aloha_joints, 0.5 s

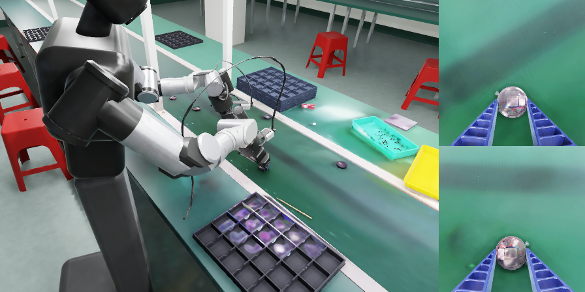R joints -54 -12 47 -59 -24 51 -62, 521 13 11, 54 25 -81, 42 -91 0, 41. L joints -32 25 -7 -75 25 72 89, 494 259 10, 40 -7 -91, -17 -98 0, 41. Camera 82 -803 788, 24 76 -60, 95 -30 0
[-0.565, 0.431, -0.114, -1.307, 0.445, 1.261, 1.551, 0.40, -0.936, -0.206, 0.820, -1.036, -0.425, 0.896, -1.078, 0.40]

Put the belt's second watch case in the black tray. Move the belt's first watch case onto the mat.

[-0.537, 0.435, -0.113, -1.443, 0.433, 1.357, 1.502, 0.28, -0.937, -0.269, 0.850, -1.170, -0.438, 0.979, -1.003, 0.28]
